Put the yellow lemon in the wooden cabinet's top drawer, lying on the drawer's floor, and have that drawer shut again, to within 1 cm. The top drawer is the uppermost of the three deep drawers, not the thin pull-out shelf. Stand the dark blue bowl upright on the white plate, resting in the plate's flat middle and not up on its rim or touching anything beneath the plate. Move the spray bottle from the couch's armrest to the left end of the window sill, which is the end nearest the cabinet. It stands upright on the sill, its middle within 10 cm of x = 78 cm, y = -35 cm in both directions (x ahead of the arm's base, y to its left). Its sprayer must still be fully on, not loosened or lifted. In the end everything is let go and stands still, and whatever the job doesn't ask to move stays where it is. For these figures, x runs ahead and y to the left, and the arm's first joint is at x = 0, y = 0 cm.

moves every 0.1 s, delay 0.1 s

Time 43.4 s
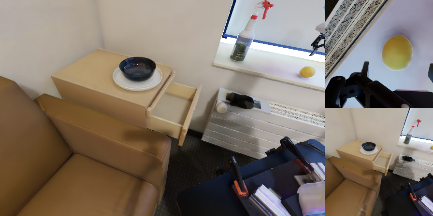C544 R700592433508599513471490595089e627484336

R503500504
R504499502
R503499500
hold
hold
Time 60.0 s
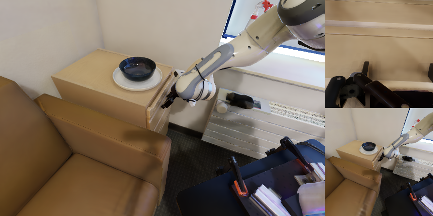C544 R508660418453587517464499407089e589525351

R494505506
R494503505
R494502505
R494501504
R494501504
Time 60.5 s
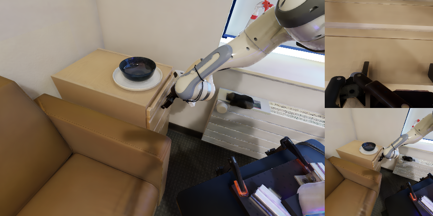C544 R508661419454587517464499407089e589525351

R503493500
R512486496
R526476491
R541465485
R546464481
R545466478
R533474479
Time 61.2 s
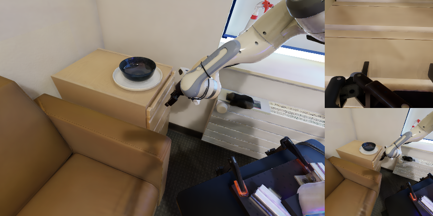C544 R515656419454586519461500408089e593520352

R521482480
R513488483
R509491486
R509492489
R509492491
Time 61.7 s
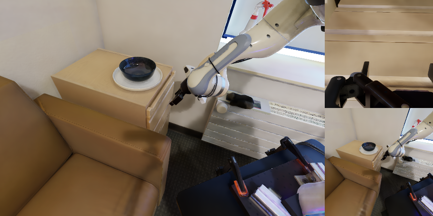C544 R519652416454587518462499408089e598514351

R509494491
R508496491
R505498493
R501500496
R499501499
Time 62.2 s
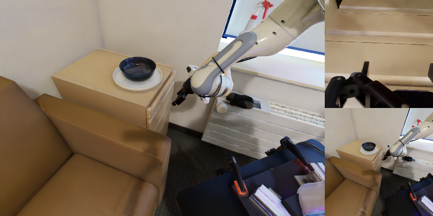C544 R522650414454587518463500407089e600512351

R497501501
R498501502
R498501502
R498501502
R498501502
R498501502
R498502502
R499502502
R499502502
R499502502
R500502502
R500502502
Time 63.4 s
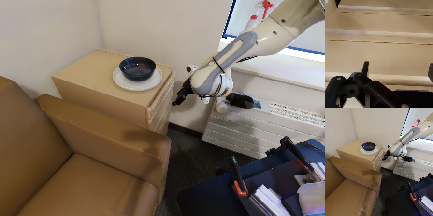C544 R521650413454587518463500407089e600511351

R500502501
R500503500
R500503500
R500502500
hold
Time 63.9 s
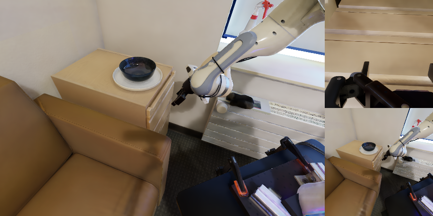C544 R521650413454587518463500407089e600511351

hold
hold
hold
hold
hold
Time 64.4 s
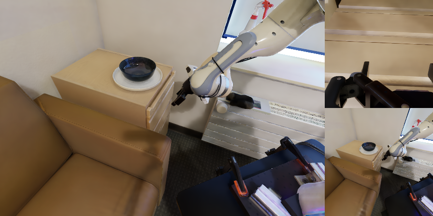C544 R521650414454587518463500407089e600512351

hold
hold
hold
hold
hold
